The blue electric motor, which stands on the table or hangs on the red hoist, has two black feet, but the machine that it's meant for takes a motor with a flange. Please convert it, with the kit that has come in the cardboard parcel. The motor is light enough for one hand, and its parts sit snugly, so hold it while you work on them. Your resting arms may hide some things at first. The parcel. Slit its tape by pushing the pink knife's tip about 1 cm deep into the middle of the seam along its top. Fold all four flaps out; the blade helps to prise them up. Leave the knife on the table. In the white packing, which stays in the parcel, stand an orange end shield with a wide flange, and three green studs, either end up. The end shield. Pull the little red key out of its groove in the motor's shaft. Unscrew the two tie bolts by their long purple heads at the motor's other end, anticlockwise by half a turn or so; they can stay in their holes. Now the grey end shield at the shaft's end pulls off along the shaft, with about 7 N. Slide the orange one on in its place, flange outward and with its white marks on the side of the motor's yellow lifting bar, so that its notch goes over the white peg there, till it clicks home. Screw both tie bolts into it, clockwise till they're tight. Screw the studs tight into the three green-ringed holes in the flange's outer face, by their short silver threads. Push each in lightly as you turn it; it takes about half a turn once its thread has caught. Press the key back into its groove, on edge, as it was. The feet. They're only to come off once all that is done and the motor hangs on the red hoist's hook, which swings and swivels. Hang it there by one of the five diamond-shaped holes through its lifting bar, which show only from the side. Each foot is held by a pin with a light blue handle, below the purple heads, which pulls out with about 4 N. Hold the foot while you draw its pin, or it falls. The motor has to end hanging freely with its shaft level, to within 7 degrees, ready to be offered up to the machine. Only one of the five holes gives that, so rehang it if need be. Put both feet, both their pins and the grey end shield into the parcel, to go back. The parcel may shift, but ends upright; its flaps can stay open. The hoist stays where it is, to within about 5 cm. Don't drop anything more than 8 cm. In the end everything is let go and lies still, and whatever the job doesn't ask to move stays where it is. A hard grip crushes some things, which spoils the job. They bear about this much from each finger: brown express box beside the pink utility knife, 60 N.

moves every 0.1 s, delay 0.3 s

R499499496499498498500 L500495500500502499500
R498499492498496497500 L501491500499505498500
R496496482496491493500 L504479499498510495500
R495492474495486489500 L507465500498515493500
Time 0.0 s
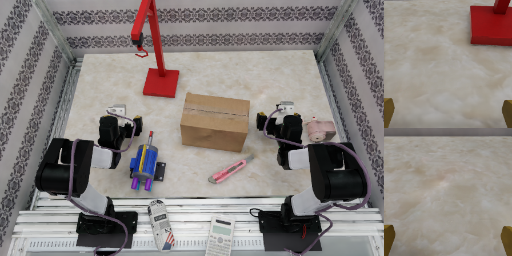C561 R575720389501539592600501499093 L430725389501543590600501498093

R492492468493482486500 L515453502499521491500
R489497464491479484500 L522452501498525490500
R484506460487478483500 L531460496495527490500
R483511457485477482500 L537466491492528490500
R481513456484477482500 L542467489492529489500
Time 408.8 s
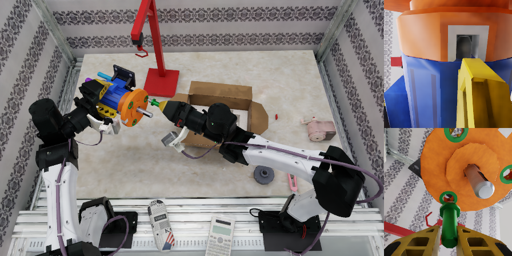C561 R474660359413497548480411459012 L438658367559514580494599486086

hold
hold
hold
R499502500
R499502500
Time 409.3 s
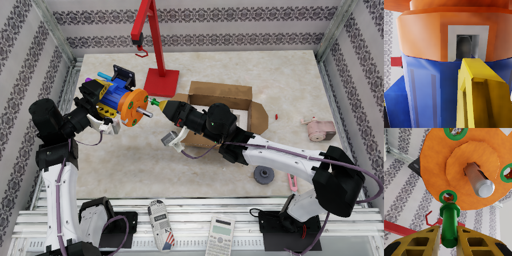C561 R474660360413497549480411459012 L438658367559514580494599486086

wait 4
R500501499
hold
R499502498
R499502498
R500502499
hold
R501502501
R501502501
R501502501
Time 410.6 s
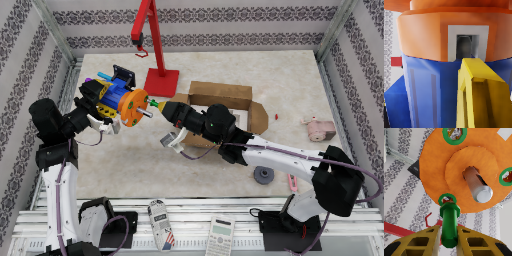C561 R473660359413497549480411459012 L438658367559514580494599486086

R501502500
R501502500
R501502500
R501502500
R500502500
R500502500
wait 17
L503500500500501500490
L506500499500502500490
L509500498501503500490
L510500498501504500490
L510500498500504500490
L509499498501503500490
L510499498501504500490
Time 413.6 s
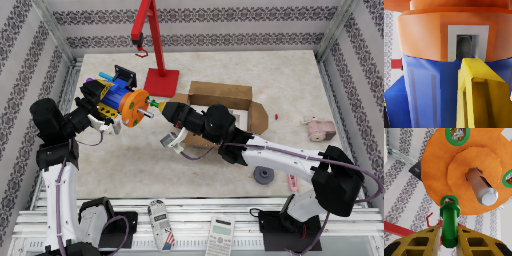C561 R473660359413498549479411459012 L440658366560515579494599486086

L509499498501503500490
L508499497501504499490
R499498498 L508499497500504499490
R499498498 L508499497500504499490
R499498498 L508499496500504499490
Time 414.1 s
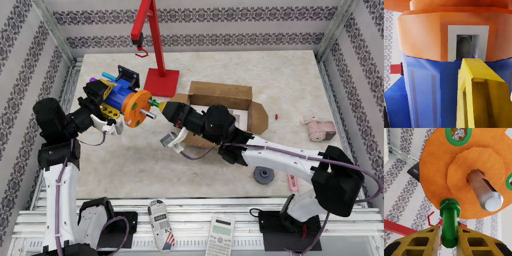C561 R474661360414498550479411460012 L441658366561515578493599487086

R500498499 L508499496500504499490
R500498499 L507499496500504499490
R499498498 L507499496500504499490
R499498498 L507499496500504499490
R499498498481497511490 L507499496500504499490
R500498498462496521490 L506499496500504499490
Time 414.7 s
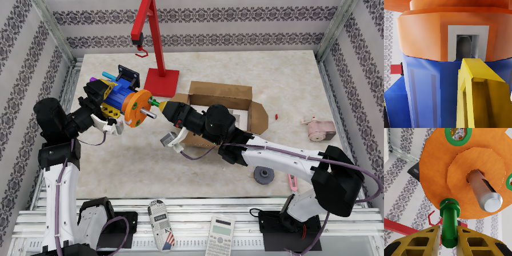C561 R474661360414498551478411460012 L441658367561515578493599487086

R500498497447496530490 L506500496500504499490
R500498497439495534490 L506500496500504499490
R500498497435495536490 L506501496500504499490
R500498497433495538490 L506501496499504499490
R500498496432495538490 L505501496499504499490
R500498496431495539490 L505501496499504499490
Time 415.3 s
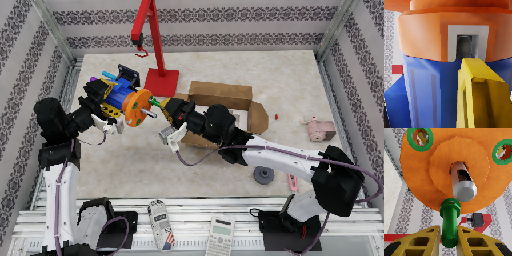C561 R474661360414498551505400504012 L442658367561514578493599488086

R500497496431495539490 L505501496499504500490
R500497496431495539490 L504501496499503500490
R500497497431495539490 L504501497
R500497498431496539490 L500501499
R501497499431496539490 L500502499
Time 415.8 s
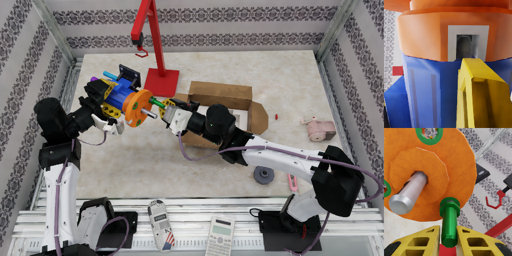C561 R474661360414498551543444571012 L443658366562514577494599488086

R501496499431497539490
R501496500431497538490
R501496501431497538490
R502496501431498538490
R502496502431498538490
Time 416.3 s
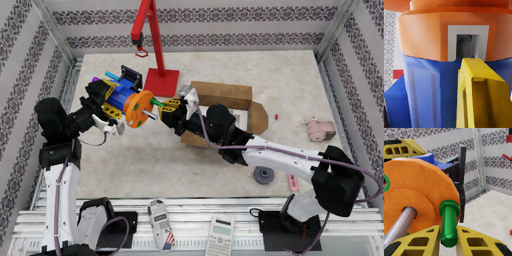C561 R474661359413498549545534582012 L443658366563514576494599488086

R502496502431498538490
R502496503431499538490
R503496503432499538490
R503496504432499537490 L499498500
R502496504451500527490 L499498500
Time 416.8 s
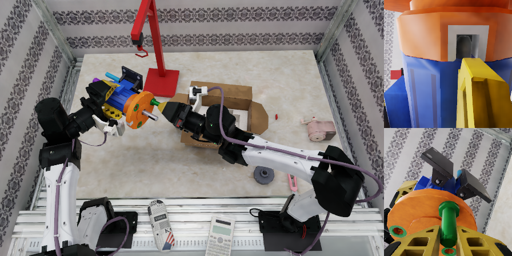C561 R473661358412498548512596525012 L443658366563515576493599486086

R502497504469501518490 L499497500
R502497504484501509490 L499497500
R502497504492501505490 L499496501
R502497504496502503490 L499496501
R502497504 L499496500
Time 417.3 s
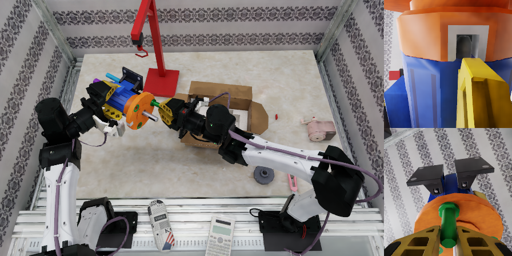C561 R473661358412498547479591464012 L443659366564515576493599486086

R500500500500500500490 L499497501
R500500500500500500490 L499497501
L499497500
L499497501
L499497501
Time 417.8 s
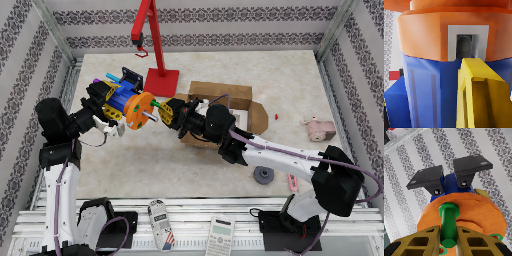C561 R473661358412498547476588458012 L443659365564515576493599486086

L499497501
L500497501
L500497501
L499497501
L499497501
L500497501
L500497501
R500500500501500499514 L500497501
R500501500501500499510 L500497501
R500501500500500500508 L499497501
L497498502
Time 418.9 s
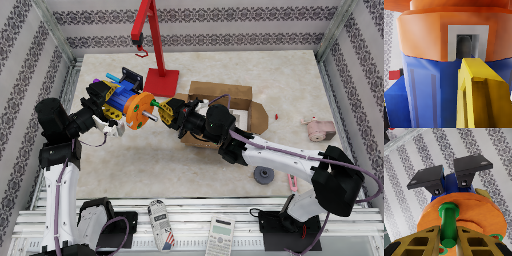C561 R473661358412498547476587458012 L443659365564515576494599486086

L496500503501497501490
L496500503501497501490
R502500499 L496501503500497501490
R504501498 L496502503500497501490
R504501498520501489500 L496502503500497500490
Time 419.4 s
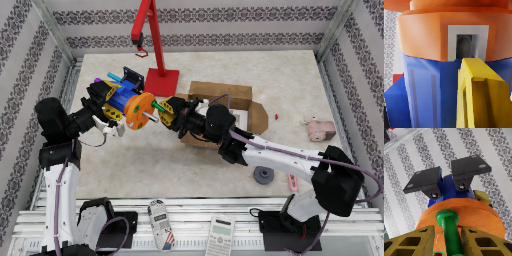C561 R473661358412498547476588459022 L444658365566514574494599487086

R504501498540502479500 L496502502
R504499498556502470500 L497502502
R504499498564503466500 L498503501
R504499498569503464500 L499503501
R504499498571503463500 L499503500
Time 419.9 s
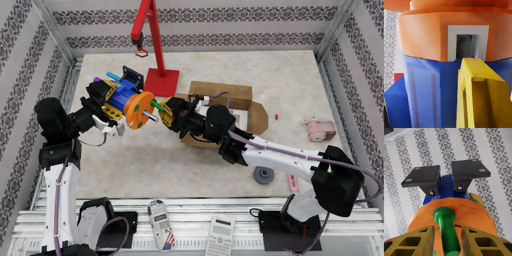C561 R473661358412498547486596477022 L444657365565513575493599488086

R504498498572503462500 L499503500
R504498498573503462500 L500504500
R504498498573503462500 L501504500
R504498498573503462500 L501504500
R503499498573503461500 L500504500
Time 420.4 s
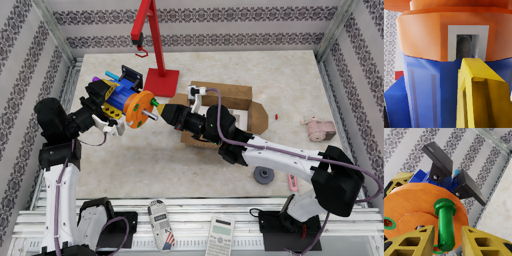C561 R473662358412498547527580554022 L443657365564513576494599488086

R503498497573502461500 L500504500
R503498497553501472500 L500504500
R503498497533501482500 L500504500
R503498497516500491478 L500503500
R503498497508500496478
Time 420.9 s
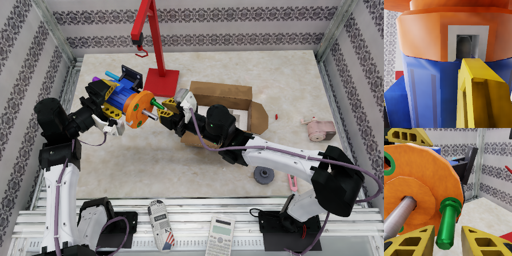C561 R473661359412498548548496588022 L443657366564513576494599488086

R503498496504499498488
R503498496502499499488
R502498496500499500489
R503498497489499506490
R502498497477499512490
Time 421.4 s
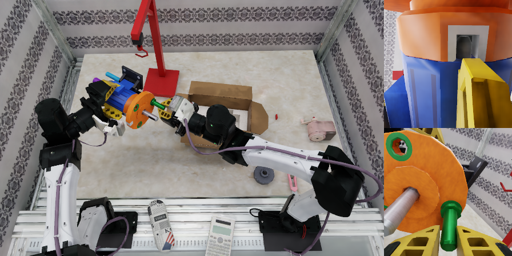C561 R474661359412498548547472584013 L443658366564513576494599488086

R502499497467498517490
R501498498462498520490
R501499498460498521490
R501499498460498521490
R501499498459498522490
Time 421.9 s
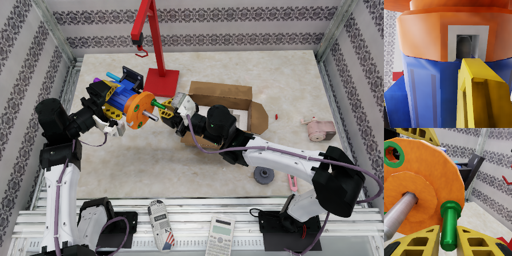C561 R474661359412498548548489587013 L444658365564513575494599488086

R501499498459498522490
R501499498459498522490
R501499498459498521490
R501499499460498521490
R501499499460498521490
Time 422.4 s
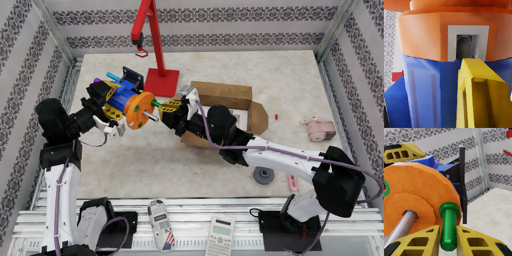C561 R474661359412498548544536582012 L444658365564514575494599488086

R502499499459498521490
R501500499459498521490
R501500499459498521490
R501500498459498521490
R501500499459498522490
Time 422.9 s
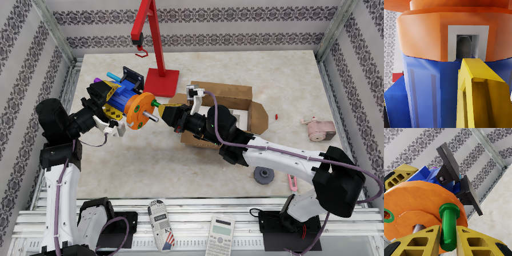C561 R474661358412498548531574559012 L444658365565514575493599488086

R501500499458498522490
R502500499458498522490
R500500500500500500490
R500500500500500500490
hold
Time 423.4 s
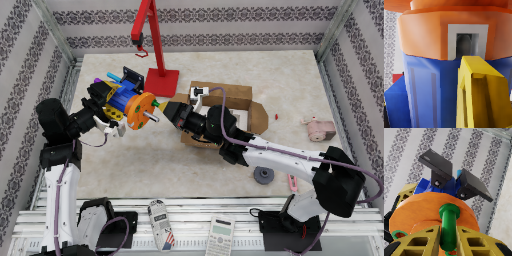C561 R474661358412498548512596525012 L444658365565514575493599488086

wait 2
R500500500494500503490
R500500500488500506490
R500500500482499510490
R500500500476499513490
R500500500500500500490
R500500500500500500490
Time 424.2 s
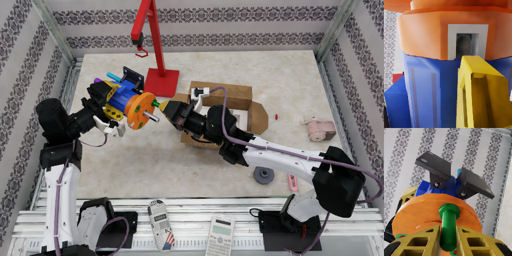C561 R474661358412498548509598520012 L444658365565514575493599488086

hold
hold
R500500500501500500514
R500500500501500500512
R500501500500500500509
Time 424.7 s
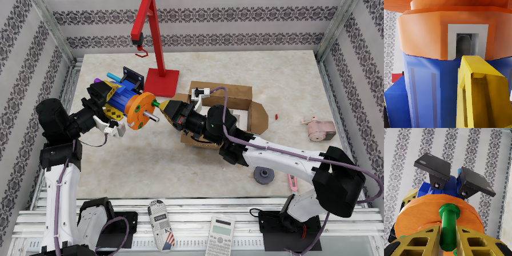C561 R474661358412498548506599515013 L444658365565514575493599488086

L503499499502501503490
L504499498503503504490
L504499499503502504490
R505500497 L501499499503501504490
R510500495 L499499500502500503490
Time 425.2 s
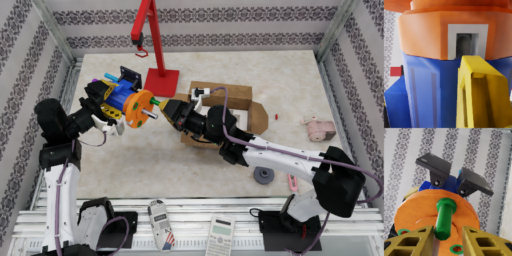C561 R474661358412498548506598517024 L443658366563514576497599485086

R515499492 L495499501501499502490
R517498491 L492499501501498502490
R511497493 L491499502501497502490
R505498496 L490499502501496502490
L492499501500497501490
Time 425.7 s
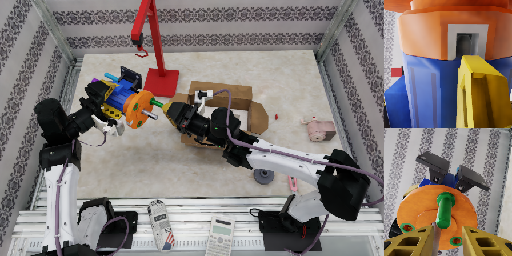C561 R477662356412498548507598516024 L442658366563514577495599486086

R500502500 L492499501
R500502500517500489500 L494499501
R500502500536501479500 L497499500
R500502500551502471500
R500501500560502467500
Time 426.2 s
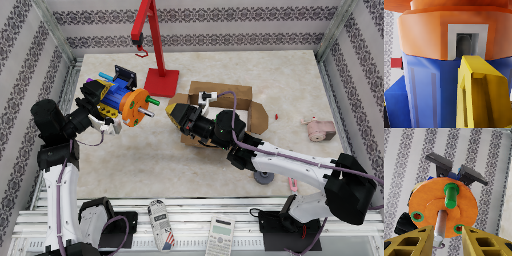C561 R479661355412497548506598517024 L439658367559514579495599486086

R500501500564503465500
R500501500566503463500
R500501500567503463500
R500501500567503463500
R500501500567503463500
